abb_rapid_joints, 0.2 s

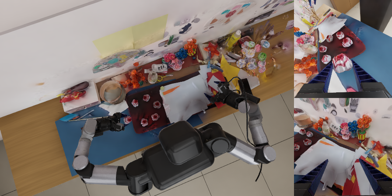R joints 54 -47 -45 -125 -110 46 -145, 246 -426 170, 76 29 -59, 38 -93 3, 103. L joints -55 76 -77 -88 -31 -58 52, 302 164 84, -19 -79 -58, -78 48 -39, 59. Camera 165 83 1488, 15 -8 -99, -44 -90 0
T_ROB_R: MoveAbsJ [53.6,-47.0,-44.6,-125.3,-109.6,45.9,-145.1], vmax, fine, tool0;
T_ROB_R: g_MoveTo 103.4;
T_ROB_L: MoveAbsJ [-55.3,75.9,-76.7,-87.5,-30.5,-57.9,52.2], vmax, fine, tool0;
T_ROB_L: g_MoveTo 58.5;

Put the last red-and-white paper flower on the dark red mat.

T_ROB_L: MoveAbsJ [-47.8,72.8,-73.6,-83.7,-20.2,-57.0,54.9], vmax, fine, tool0;
T_ROB_L: g_MoveTo 56.2;
